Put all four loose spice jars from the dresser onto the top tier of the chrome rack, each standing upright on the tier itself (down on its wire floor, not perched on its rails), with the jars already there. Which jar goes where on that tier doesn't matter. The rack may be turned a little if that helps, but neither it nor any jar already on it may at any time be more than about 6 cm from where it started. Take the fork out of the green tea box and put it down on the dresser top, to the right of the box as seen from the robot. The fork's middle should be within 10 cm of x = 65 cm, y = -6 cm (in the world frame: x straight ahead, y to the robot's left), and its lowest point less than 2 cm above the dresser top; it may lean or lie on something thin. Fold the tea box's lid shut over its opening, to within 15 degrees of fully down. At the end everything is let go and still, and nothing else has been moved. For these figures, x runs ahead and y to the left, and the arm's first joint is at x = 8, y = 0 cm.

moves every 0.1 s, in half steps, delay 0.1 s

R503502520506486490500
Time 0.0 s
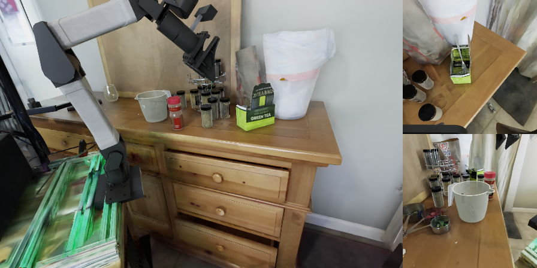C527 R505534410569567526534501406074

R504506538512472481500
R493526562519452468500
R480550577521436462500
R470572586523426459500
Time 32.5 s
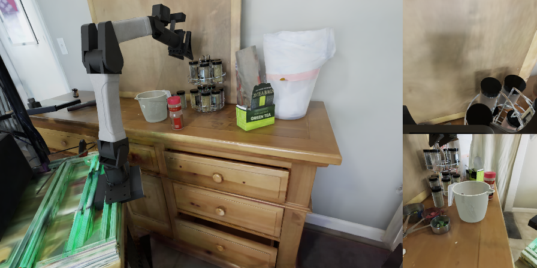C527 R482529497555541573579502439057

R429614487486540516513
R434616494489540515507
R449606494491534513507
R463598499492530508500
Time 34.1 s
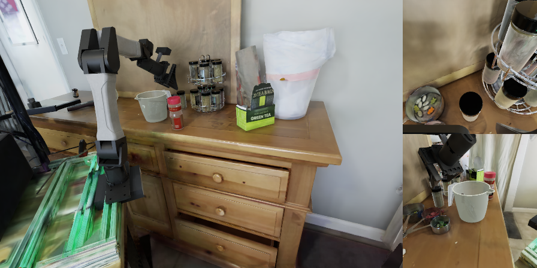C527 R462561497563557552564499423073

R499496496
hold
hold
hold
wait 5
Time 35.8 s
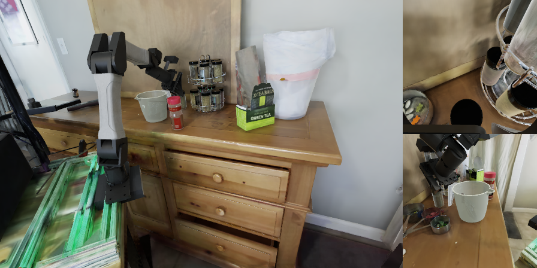C527 R469572500564560547562495422061

R513484536512496499500
R511482536514496498500
R510484532512496499500
R510486532510496499500
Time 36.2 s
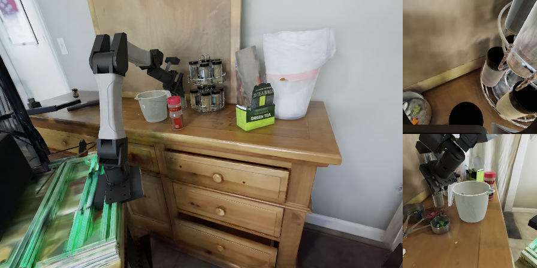C527 R469572501564560548562496422059

R511490526508496500500
R508496516506498500500
R505502505
R500504502500500500463
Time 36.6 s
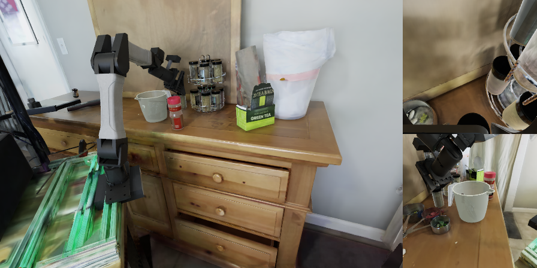C527 R471570505564557552563499423059

R498506499498500500463
R497506497498500500477
R499506496498500500483
R499506496498500500483
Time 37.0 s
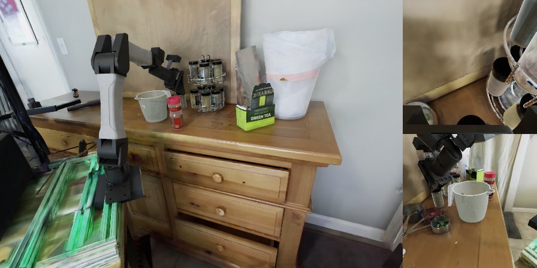C527 R471570505563557552564500423041

R499506496498500500483
R495482489496498501490
R491456480494498501490
R486426460488494503490
R479398443486490502490
R481364426488486503490
R483338409490482502490
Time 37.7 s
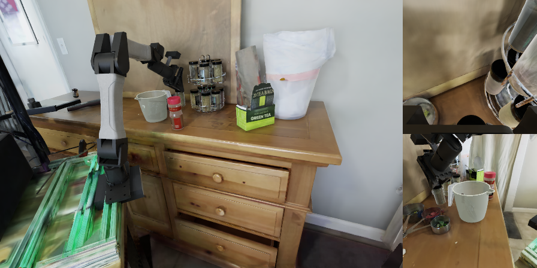C527 R470565503561561550566496425041

R495318400497482503490
R506314393499482502490
R517340395500484502490
R520370400499484502490
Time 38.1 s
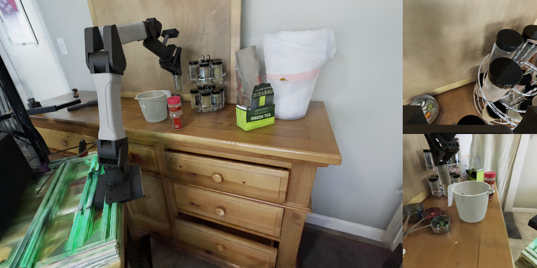C527 R471541494556561556571498430041

R531406412500482500490
R541424428504480499490
R547444434504488499490
R547448441507496496490
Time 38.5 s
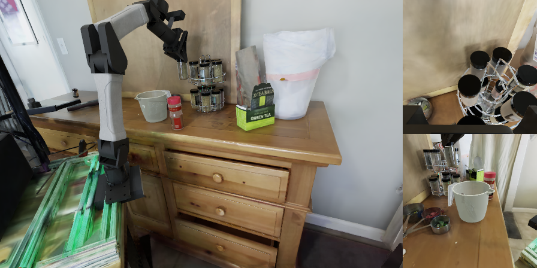C527 R480529485552561560575500434040

R534448454508502492490
R518448466507502488490
R507448478509502487490
R501448481510502489490
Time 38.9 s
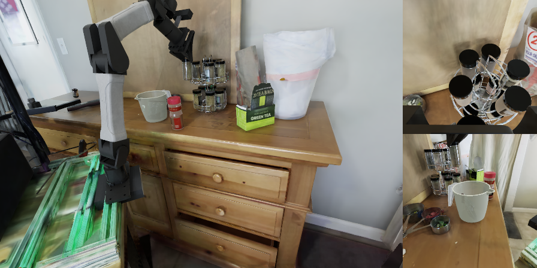C527 R485529481550563559576501435040

R501448481510502489490
R501446481510502489490
R502450483510502489490
R502456483510502491490
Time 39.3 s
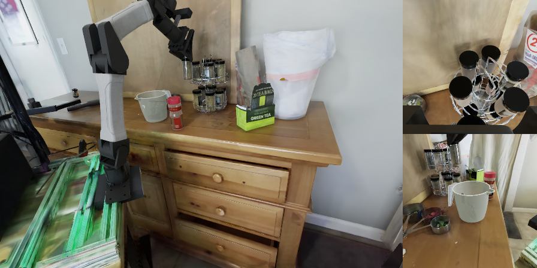C527 R485527480550562560577500436040

R501474487507504494490
R501494498
R504512507
R502524510495500503490
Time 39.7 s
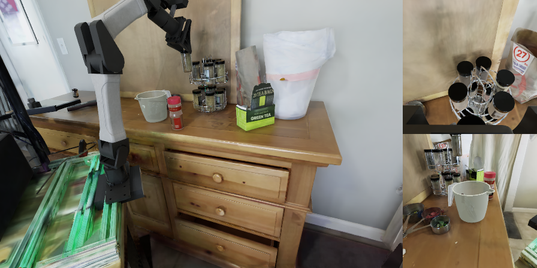C527 R485519477554556563576500435040

R501524510495500505490
R501524510495500505490
R501522510495500505490
R500522508495500503490
R500516506
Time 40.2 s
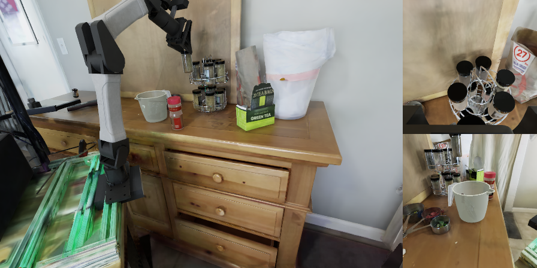C527 R485521478554557562576500434040

R497506503
R498502499
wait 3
R498500499500486502490
R494500500500472502490
R493502498500460502490
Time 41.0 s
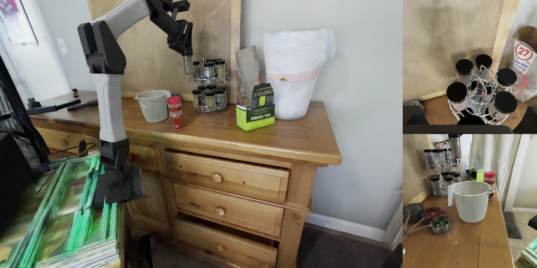C527 R486522479553558562576500435040

R499500494500454500490
R503500489500464500490
R505496486501472498490
R498496490501480498490
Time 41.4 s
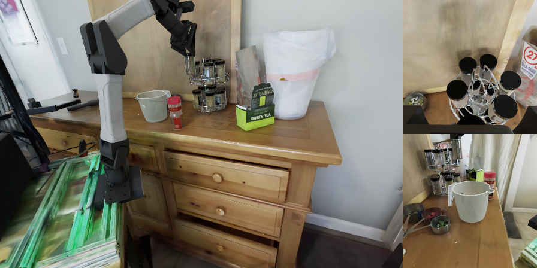C527 R488523477544559568584500446040

R492496494502484500490
R489494497504488499490
R489494497504490499490
R491492496503492497490
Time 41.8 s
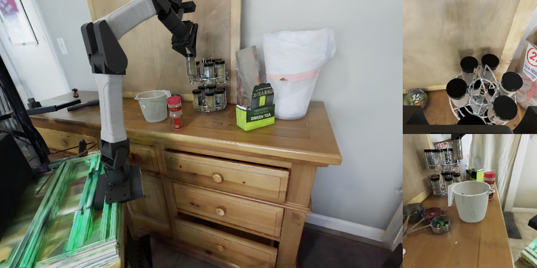C527 R488524477540560569586501449040

R493486496505492497490
R495480495505494497490
R497478495507496496490
R497480497505498497490
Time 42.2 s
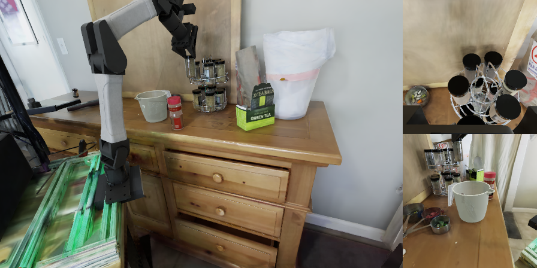C527 R488524477538560570588501452040

R498488499
hold
R500504502
R500506502
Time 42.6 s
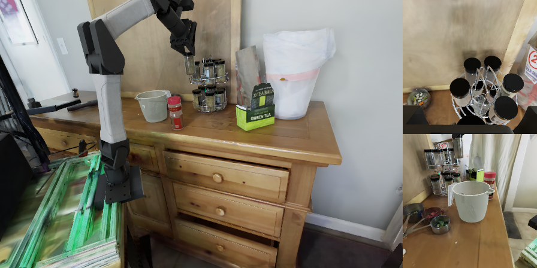C527 R487522476538557572588501453040

R500506502
R500506502
R500506502
R500506502
R500506502
R502506501
R500506502
R512508515
R524512529496500501490
R534508545
R537504548498500500490
R527514534498502500490
R518524522498502500490
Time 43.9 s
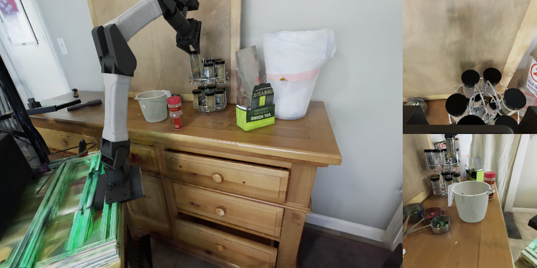C527 R493521484539555573588501453040

R511534510
R511544512500502500490
R508548506
R502526500505502495490
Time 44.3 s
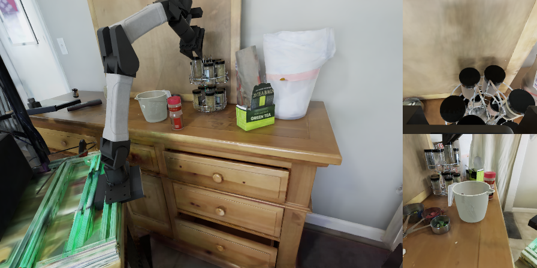C527 R495530486537560571588501453040

R499502494508502492490
R493512487505500495490
R495510489
R496510491
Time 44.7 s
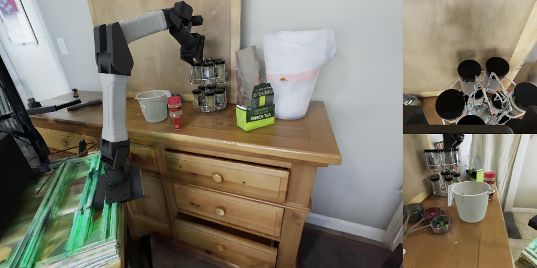C527 R495534486538558572588501452040

R498510492498502500515
R496510493496502501515
R496510491496500501514
R496508491
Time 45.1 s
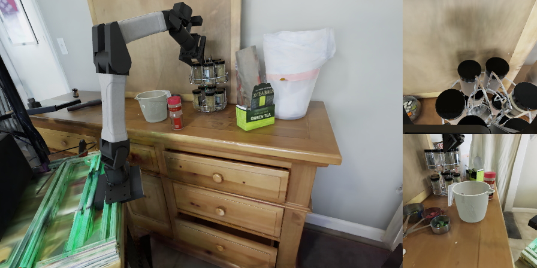C527 R495535486539557573588501452056

R496506491
R496500493
R497494495
R488480478498500500500
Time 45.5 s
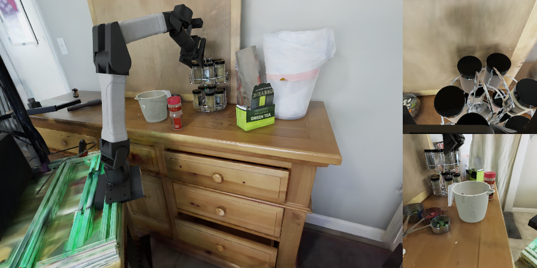C527 R494537485538558572588501453055

R480466462497500503500
R480460447493504504500
R488456437492508502500
R525454430500520492500
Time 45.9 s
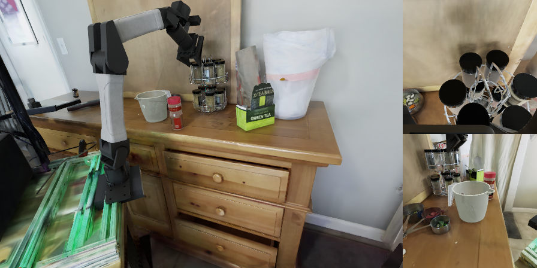C527 R492533482538560571588501453055

R557460424504532483500
R592494406505548478496
R617526402502556475500
R636554403502564475483
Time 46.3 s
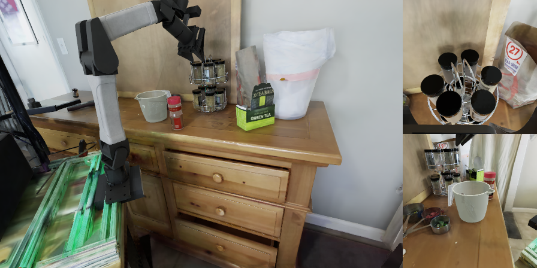C527 R498529468552556565580495440051

R650558408502566475488
R652556416505568472482
R652550418509568469495
R649550427509566469490
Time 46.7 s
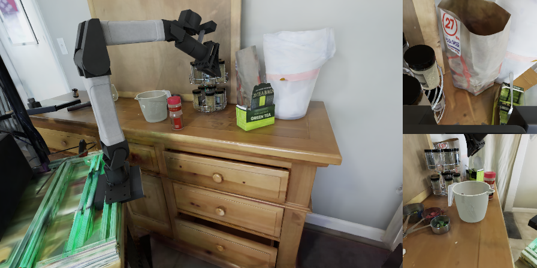C527 R517543452574553542557485419024

R646558432507564471500
R636572451505552478500
R619586464503540487500
R589588477500524498500
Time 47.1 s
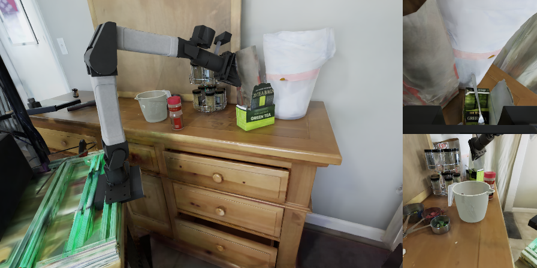C527 R536551441588543519530480407021

R567586487497516505500
R544562495499510504500
R531540500500506502500
R523520502
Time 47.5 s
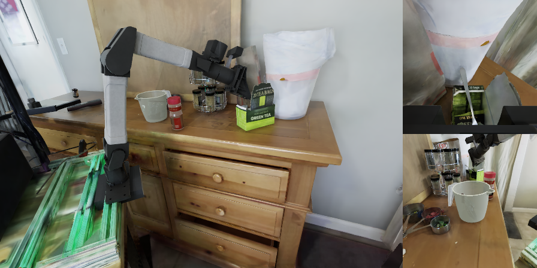C527 R544562438589545512524478406021

R521512503503504497500
R519514503
R519516501
R516518500
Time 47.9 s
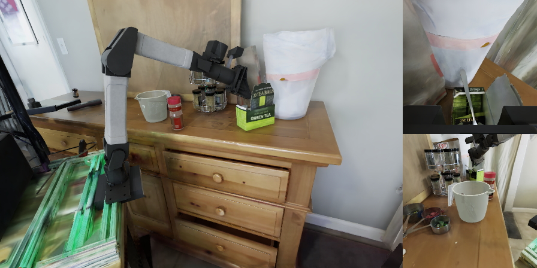C527 R545562438589544512523478405021

R512514499
R508502500
R505490503
R503486503
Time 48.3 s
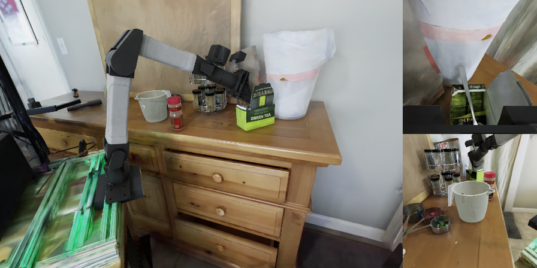C527 R546566438589545510522478405021

R503488503
R503490503
R500492502
R500496502
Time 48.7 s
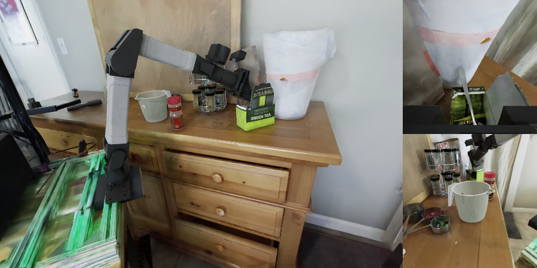C527 R547564438589544511522479405021

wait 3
R513508501500502500500
R527518501
R542526502502504500500
R549536500
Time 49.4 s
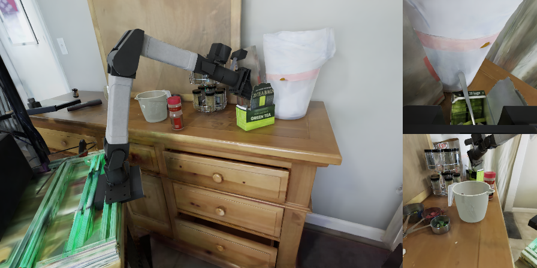C527 R549564439590543511521479405021

R547540498
R542536502
R532534504
R526534506500498502500
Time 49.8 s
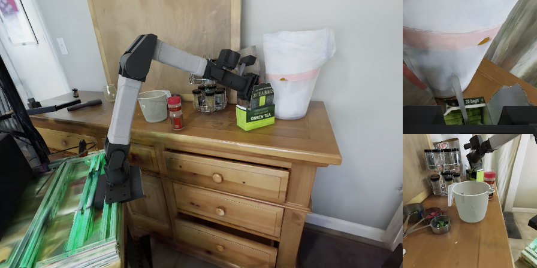C527 R556570438590543507518479404021

R516526506
R510518506
R503518503
R501518504499496504500
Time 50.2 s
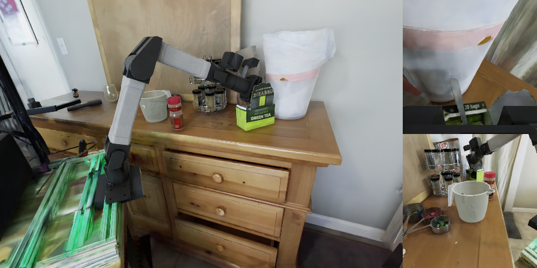C527 R559571438590543507517479404021

R501518504499496504500
R499518504499496504500
R499516502
R497516503497496505500
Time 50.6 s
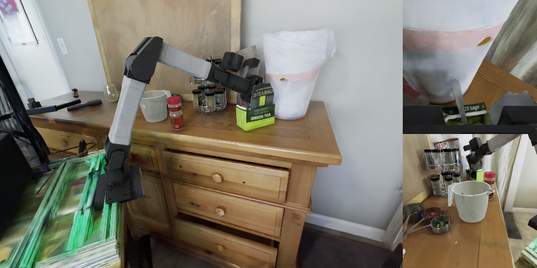C527 R559571438590542507517480404021

R496516501
R494516501
R494514501
R496514499
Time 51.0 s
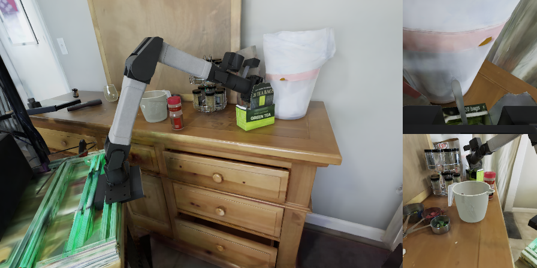C527 R559571438590542508518480404021

R496514499
R496514499
R496514499
R496514499
R495512497
R495512497
R496512499
R496512499
R496512499
R496512499
R495512497
R496512499
R495512497
R496510499
R496510499
R496510499
R495510497499500502479
R495510497499500502479
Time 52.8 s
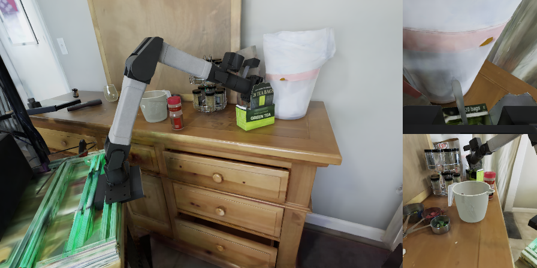C527 R560572439590543508519479404015

R496504499500502502491
R494504500503502503493
R494504500503502503493
R495504497505502503493
